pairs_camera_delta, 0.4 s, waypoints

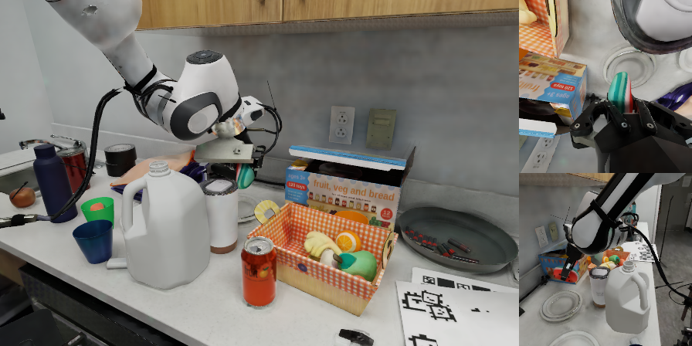R -36 -2 827, 19 63 75, -96 -3 28, 44. Camera 448, -1 -93 -38

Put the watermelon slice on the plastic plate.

position x=-3 y=+21 z=+35 rotation rx=-9.5 ry=-6.0 rz=+9.3 grip=-40
